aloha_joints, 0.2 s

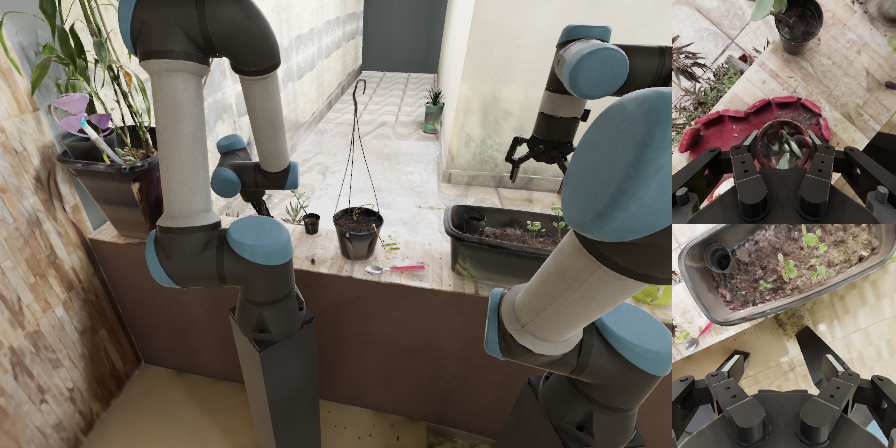R joints -204 -117 116 -88 -91 18, 300 -196 355, -2 -1 -100, -34 -94 1, 85. L joints -218 -69 137 -165 -103 61, 385 518 74, 18 -18 -97, -70 -72 0, 50. Camera -499 12 712, 80 25 -55, 29 -96 0
[-3.811, -1.200, 2.392, -2.885, -1.802, 1.061, 0.58, -3.556, -2.041, 2.022, -1.535, -1.581, 0.308, 1.00]

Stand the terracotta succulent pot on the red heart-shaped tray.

[-3.813, -1.182, 2.392, -2.907, -1.804, 1.057, 0.12, -3.556, -2.041, 2.022, -1.535, -1.581, 0.308, 1.00]
